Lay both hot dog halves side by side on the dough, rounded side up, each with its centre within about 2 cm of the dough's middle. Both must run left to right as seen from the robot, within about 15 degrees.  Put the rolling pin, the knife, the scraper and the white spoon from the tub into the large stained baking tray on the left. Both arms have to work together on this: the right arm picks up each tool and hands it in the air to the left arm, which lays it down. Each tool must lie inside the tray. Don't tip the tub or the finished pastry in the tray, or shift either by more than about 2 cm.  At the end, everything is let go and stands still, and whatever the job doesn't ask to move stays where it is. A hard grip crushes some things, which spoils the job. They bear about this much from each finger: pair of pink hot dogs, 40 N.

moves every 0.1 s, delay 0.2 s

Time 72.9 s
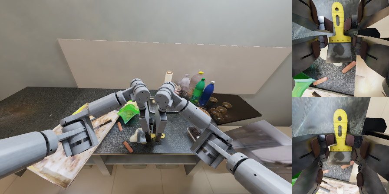C537 R523682357494600501499501400024e586609311 L513678356521598499496500400101e424597317 E500537

L501504500
Re501500500 L501503500e500494502
Re501500500 Le497489505
L500502501
Re501501500 L499503502e499493503
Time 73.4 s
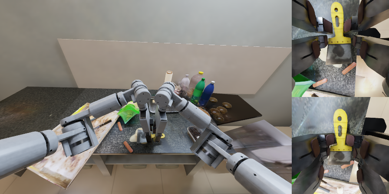C537 R523682357495600500499500400024e586609311 L514679356521598499495500400101e424596317 E500537

L500504500
Re500500500 L499502501e500493502
L501504500
Re501500500 L500503501e501492502
L500505500
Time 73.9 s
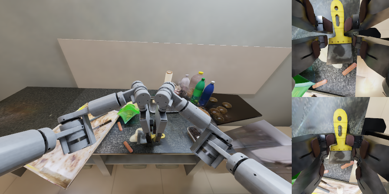C537 R523682357495600500499500400024e586609311 L514681356521598499495501400101e422594318 E500537

L500503502
hold
hold
hold
hold
